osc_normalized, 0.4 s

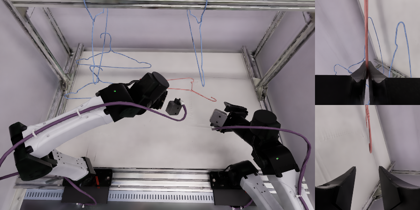R 225 -231 230, 79 49 -36, 55 -32 77, 43. L 283 56 298, 72 -26 -64, -56 32 -76, 3. Camera -115 14 853, 49 1 -87, 2 -100 0

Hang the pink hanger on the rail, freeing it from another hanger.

[-0.002, 0.001, 0.001, 0.000, 0.000, 0.000, 0.02, -0.006, 0.019, -0.003, -0.008, 0.003, 0.011, 1.00]
